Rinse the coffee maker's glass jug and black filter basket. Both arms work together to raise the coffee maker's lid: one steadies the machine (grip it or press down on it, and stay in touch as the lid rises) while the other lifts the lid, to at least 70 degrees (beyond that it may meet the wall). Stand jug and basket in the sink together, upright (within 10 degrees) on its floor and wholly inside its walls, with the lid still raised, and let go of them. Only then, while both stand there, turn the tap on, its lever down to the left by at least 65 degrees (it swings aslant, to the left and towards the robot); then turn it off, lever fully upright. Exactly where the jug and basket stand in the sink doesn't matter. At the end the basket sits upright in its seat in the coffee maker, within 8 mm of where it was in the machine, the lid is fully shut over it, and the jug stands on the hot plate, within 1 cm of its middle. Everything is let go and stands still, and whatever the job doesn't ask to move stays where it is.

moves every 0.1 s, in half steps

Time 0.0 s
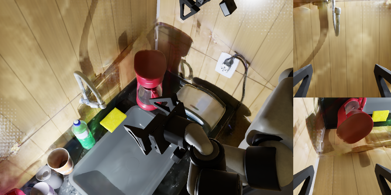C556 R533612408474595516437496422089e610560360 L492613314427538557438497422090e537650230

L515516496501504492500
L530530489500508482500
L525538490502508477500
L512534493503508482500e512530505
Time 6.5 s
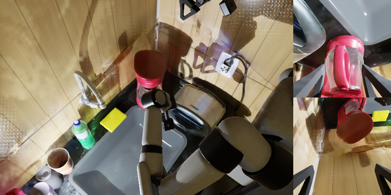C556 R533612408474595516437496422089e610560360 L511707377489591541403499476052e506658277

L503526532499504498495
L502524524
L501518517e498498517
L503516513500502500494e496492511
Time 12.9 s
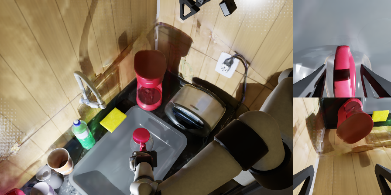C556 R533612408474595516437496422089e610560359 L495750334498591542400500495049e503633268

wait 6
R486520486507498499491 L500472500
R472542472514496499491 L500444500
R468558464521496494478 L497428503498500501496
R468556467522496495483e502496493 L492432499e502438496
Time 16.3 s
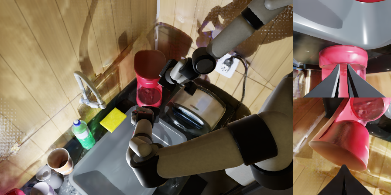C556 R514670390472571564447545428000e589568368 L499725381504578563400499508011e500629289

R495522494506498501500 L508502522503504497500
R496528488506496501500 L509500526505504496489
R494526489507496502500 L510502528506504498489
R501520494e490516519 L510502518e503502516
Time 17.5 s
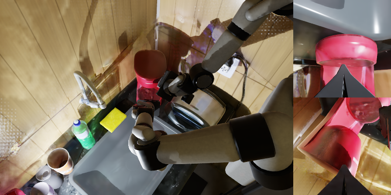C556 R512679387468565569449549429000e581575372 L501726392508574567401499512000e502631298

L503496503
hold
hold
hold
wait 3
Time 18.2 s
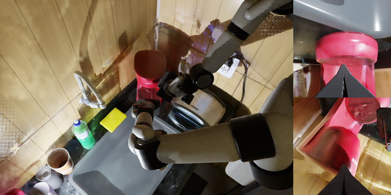C556 R512679387468566568449549429000e581576373 L501726392508574567401500512000e502630298

R493502514 L502506512
R487502526 L502510522
R490502526 L507510518
R497504515 L511510517
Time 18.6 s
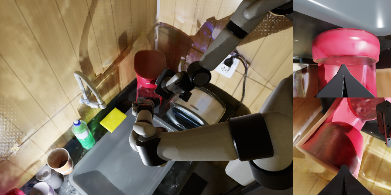C556 R510679390468565569448549430000e581576374 L501726395508573568401499512000e503632301

R502506509 L506512513
R501504507e503508516 L504512515
R501504507e504508517 L506510511e506500521
R502504506 L505510503e505496516
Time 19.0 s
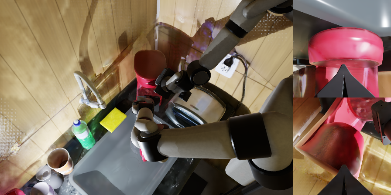C556 R509679391468565568449549429000e582577376 L501728398508573567401500511000e504633304

R499502506 L506506501
R499502506 L501502502
R499502508 L501502502
R499500508 L500504500
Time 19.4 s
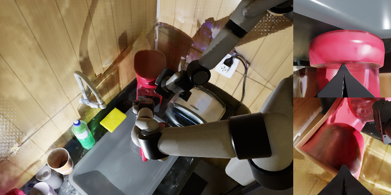C556 R510679391468565569449549429000e582577376 L501729398508574567401500512000e504633305

R498500510e504508517 L503506500
R498502510e505510519 L503506500
R498500510 L504508499
R499498511 L504508499
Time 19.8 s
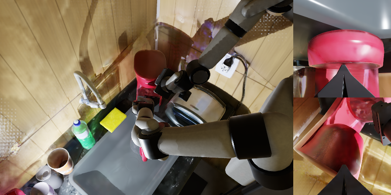C556 R509680391468566568450549429000e582578377 L501729398508574567401499512000e504633306

R497496513 L504510499
R497498513 L503512497
R497498513 L506514498
R496496511 L506514498e505502509
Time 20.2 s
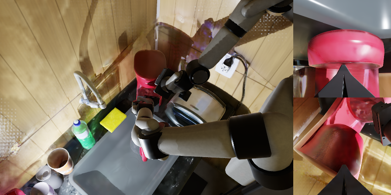C556 R509680391468566568450549428000e582578378 L501729398508573567401500512000e504633306

R496496511 L505512496e505500509
R496496511 L505512496
R498496510 L506510498
R498496510 L507510496
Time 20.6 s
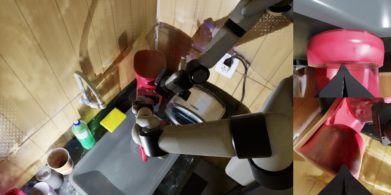C556 R509680392468566568450549429000e582578378 L501729399508573568401499513000e505633307

R498496507 L506512495
R498496507 L506512495
R499496506 L506512495
R499498506 L505512493
R498496507 L506512495
R499498506 L506512495
R499498506 L506512495
R499498506 L505512493
R499498506 L505512493
R499498506 L506512495
R498488507 L506512495
R498480507 L506512495
R498474507 L505512493
R497468505 L505512493
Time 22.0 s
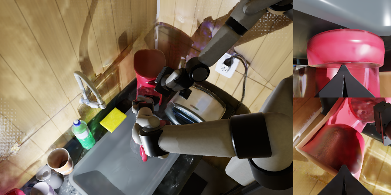C556 R510679392469567568451549429000e583578378 L501728400508572568401499513000e505633307

R495466504 L504514492
R494464505 L502514490
R497466515503500500500 L502514490
R500464528506500498500 L502514490
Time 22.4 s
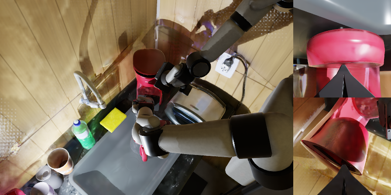C556 R510673393469566568452551429000e586575377 L501728400508572569401499513000e505633307

R495446532509502492500 L502514490
R492428535515502490500 L501516489
R492420540518502490500 L500518487
R498430538515502487500 L500518487
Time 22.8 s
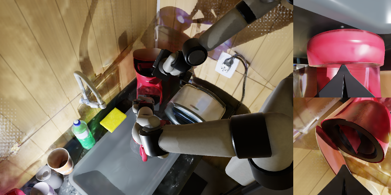C556 R508662400473562574456560433000e589571373 L502728400508572569401499513000e505633307

R499442534511500486500 L500516487
R499448537510500484500 L500516487
R499454540509500482500 L500516487
R497458541509498482500 L501514489
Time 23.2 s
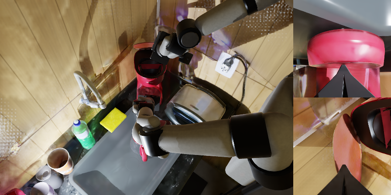C556 R509647412482556581462572441000e589569370 L502729400508572569401499512000e505633307

R496470539508496481500 L500510490
R494474541508496481500 L501508492
R492486528506496485500 L501508492
R493498511502496490500 L501508492
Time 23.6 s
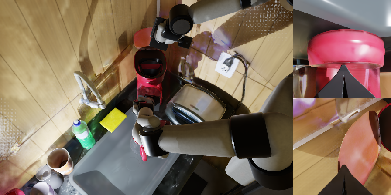C556 R508641422487552584470579447000e587570370 L502729400508572569401500512000e505633307

R493506498499496493500 L501510492
R494506499498498494500 L501508492
R494506499498498494500 L501508492
R494506499499496493500 L501508492
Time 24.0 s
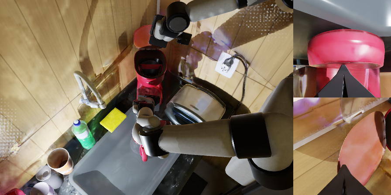C556 R508640425489552585473581448000e585571370 L502729400508572569401500512000e505633307

R495506497499496493500 L501508492
R493506495499496496500 L501508492
R494506489 L501508492
R496508485 L501508492
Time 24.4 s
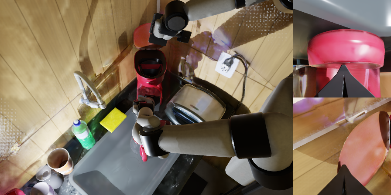C556 R508639426490551586474582448000e585572370 L502729400508572569401500512000e505633307

R496510485 L501508492
R496510485 L501508492
R496508485 L501508492
R496510485 L501508492
R497508487 L501508492
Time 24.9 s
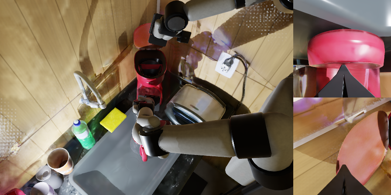C556 R508639426489551585474581448000e585572370 L502729400508572569401500512000e505633307

R498506491 L501508492
R499504496 L501510492
R499502496 L501508492
L501508492
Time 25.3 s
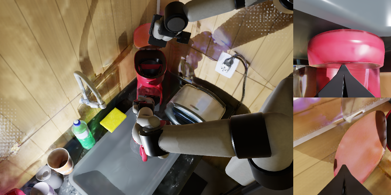C556 R507640425489552585475581447000e584572370 L502729400508572569401500512000e505633307

L501508492
L501508492
R503500487 L500496484
R503500487e503500503 L500496484e496490488
R505500481502502499500 L498484478
R512496483 L495462465
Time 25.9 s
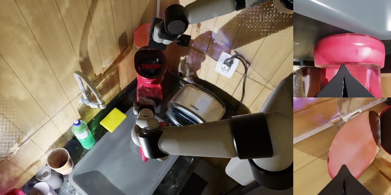C556 R507641421489552585477581447000e584571370 L503728396509574567401501513000e504631305

R514500491e508498504 L491466474e490466472
R515494493504502499500 L481454477
R515492493504504499500 L488452473
R532498482508504494500 L492436468504498502514
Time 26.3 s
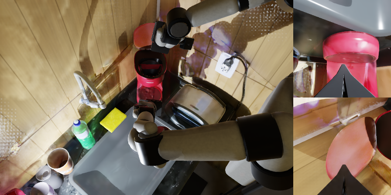C556 R510641418491551586478583449000e586570369 L503722388509575566401501513001e502623298

R526492491507504496500e513492497 L487454485503498503506e496462473
R534494488509504495500 L489446483503498503500
R544490485512506496500 L494438474501496502500
R563492482515506490500 L491420476498488501507
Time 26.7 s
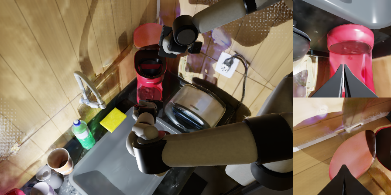C556 R518641413495545589483588455000e589568367 L503713382507575565400501510003e502615291

R565486485516506492500 L483416485496482501507
R544488497512506496500e522488492 L492440499498490501500e508456481
R540488498510508497500 L493446501498490501500
R553488493513508497500 L494440499494482499508
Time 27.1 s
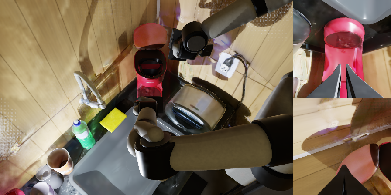C556 R528639410499537593487592463000e593565363 L502703379501579562400502499009e503606287

R573490485515508493500 L495424507493478501508
R545488495510506497500e520490486 L493444514498486501505e511466491
R536486499510506500500 L496450514501490502500
R545488495512508498500 L498440507494480499508
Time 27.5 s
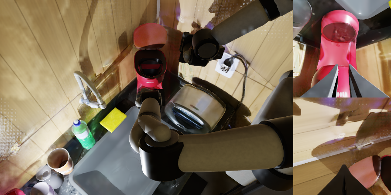C556 R536638408503531595489595470000e596563360 L501695380495581559401502489015e505600285

R560492485512508496500 L498420507489474499508
R541490493508506501500 L495424519497482503505
R518490500504506502500 L495426517497482503509
R506492508503506503500e502498490 L500430503489474499508
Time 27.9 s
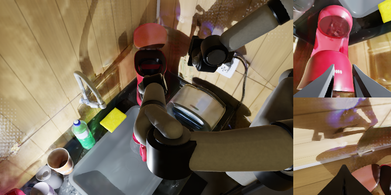C556 R544637405506526596491596474000e599561357 L501683379487587548405503469028e509592285

R504494507 L501438507493482501505
R502496506 L499428534497484503509
R501498504 L503434539489476499509
R501498504 L505448535492484499505
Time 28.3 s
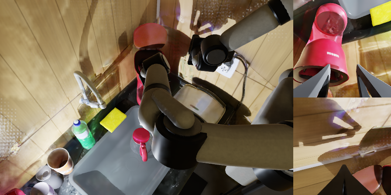C556 R544637406507525597491597476000e599561356 L501672383481590539411501455038e511588289

R503498503 L507464556498494501500
L508492561494496499500
L512500562
L517496556497502497500
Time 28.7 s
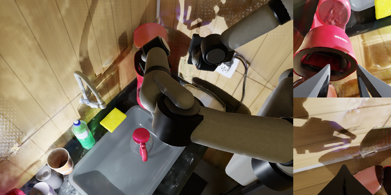C556 R544636406507525597490596476000e600561356 L501670393480592534412499452038e512589298

L509492534
L506496526
L507496528
L507496531500500500500
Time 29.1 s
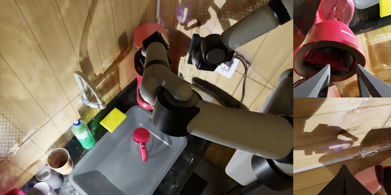C556 R544636406507525597490596476000e600561356 L502671397481592533413499451038e512590303

L509494526
L509494524
L508494522
L505494522502500499500
